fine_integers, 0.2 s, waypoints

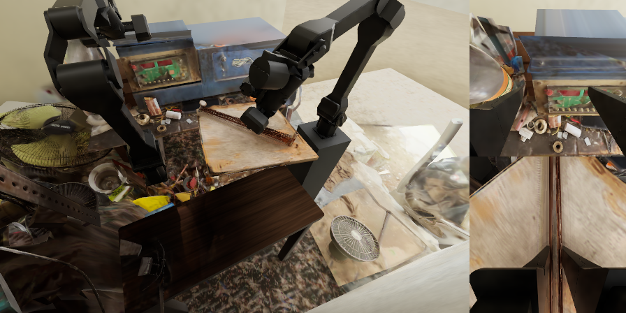R -17 3 221, 25 40 -88, 69 -71 -13, 12. L 354 308 357, 76 -1 -64, 0 -100 1, 86. Camera -417 186 592, 62 -20 -76, -32 -95 -1
-1712,272,22123,-26027,-10019,-5625,1164,35374,30774,35692,28378,3,13203,8589

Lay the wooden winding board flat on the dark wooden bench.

-6762,1090,18042,-25385,-11977,-5191,0,35378,30775,35713,28377,17,13214,8600
